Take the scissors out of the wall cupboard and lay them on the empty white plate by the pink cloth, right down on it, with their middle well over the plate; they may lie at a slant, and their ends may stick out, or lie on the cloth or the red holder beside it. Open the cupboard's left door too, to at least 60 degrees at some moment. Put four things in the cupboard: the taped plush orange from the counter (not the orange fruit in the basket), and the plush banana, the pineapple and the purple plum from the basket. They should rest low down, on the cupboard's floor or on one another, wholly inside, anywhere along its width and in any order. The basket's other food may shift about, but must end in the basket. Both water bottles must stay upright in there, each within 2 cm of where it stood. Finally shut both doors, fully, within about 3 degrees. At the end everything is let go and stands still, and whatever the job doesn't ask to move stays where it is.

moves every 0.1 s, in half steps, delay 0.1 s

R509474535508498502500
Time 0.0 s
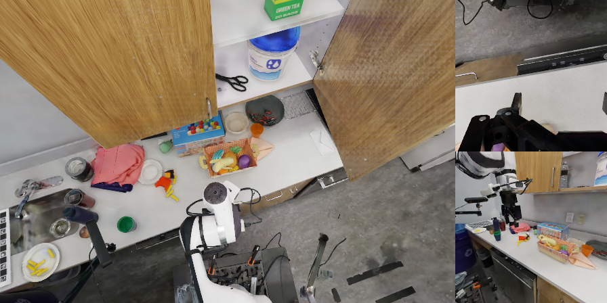C568 R494763286504600499402504483089e515678170

R516446571515498505500
R525422603523496506500
R534412621526496507500
R540412627525494505500
R541414628525494505500
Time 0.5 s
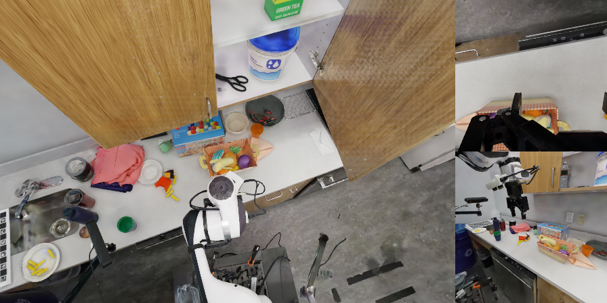C568 R496750300499599512402501482089e515677174

R540414630524494503500
R538414631524494503500
R536414632525494505500
R535414633525494505500
R532414632526494507500
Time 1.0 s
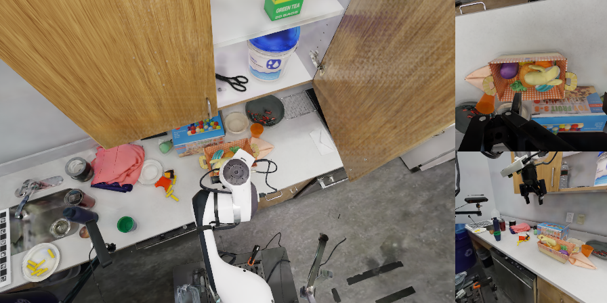C568 R502736320496596527402501480089e515675182

R529414632524494508500
R526412631524494508500
R527412633524494508500
R526412634524494508500
R527414636526492507500
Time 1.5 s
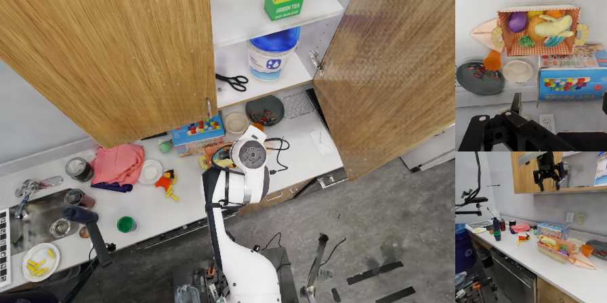C568 R508717343490589544402500478089e514673195

R525414637526492507500
R525414637526492507500
R526412638526494507500
R526412638526494507500
R526412641528494506500
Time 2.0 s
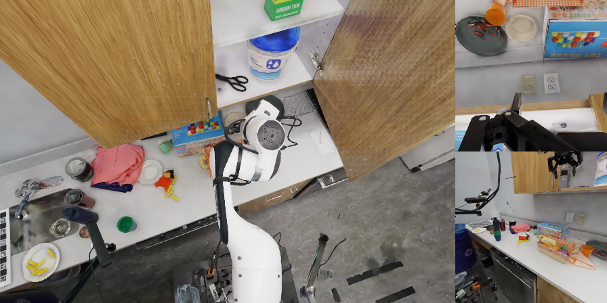C568 R513700365484580558403499475089e513675210

R526412641528494506500
R528412642527494504500
R531412642527494504500
R524438609520494501500
R515468574511496498500
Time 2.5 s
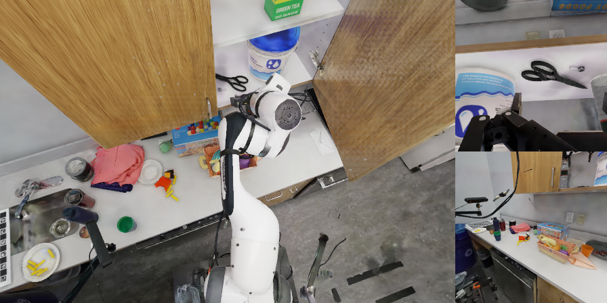C568 R518684386479568570404499473089e512679226

R506490542
R502496521
R502498511
R503502505
R504504502
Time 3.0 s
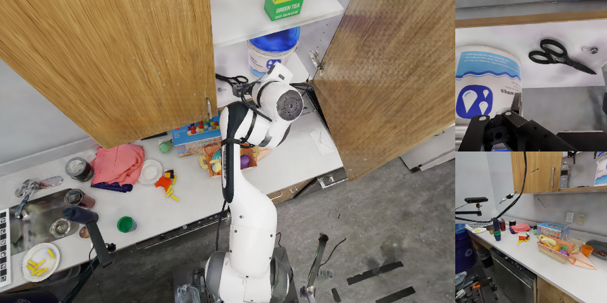C568 R518682391480567572404500473089e512682234

R502506503
R501504502
hold
hold
hold
